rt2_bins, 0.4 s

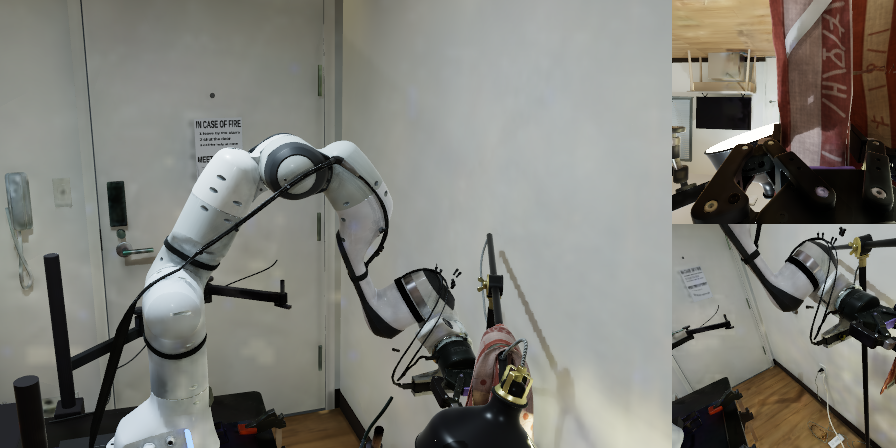R 524 -260 192, -7 -94 -32, 100 -7 -2, 68. Camera -24 -1216 850, 26 93 -26, 96 -27 0

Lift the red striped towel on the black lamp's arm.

0 128 128 128 128 128 128 212
